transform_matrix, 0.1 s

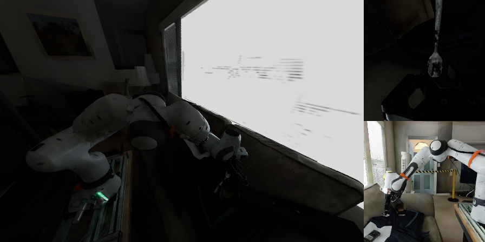R 732 -134 153, 20 0 -98, -32 95 -7, 49. Camera 270 -455 794, 31 82 -48, 93 -36 0
matrix: -0.928 -0.316 0.197 0.732 -0.323 0.946 -0.003 -0.134 -0.185 -0.067 -0.980 0.153; gripper: 0.049

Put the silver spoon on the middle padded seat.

matrix: -0.924 -0.317 0.213 0.745 -0.326 0.945 -0.006 -0.133 -0.199 -0.075 -0.977 0.133; gripper: 0.048
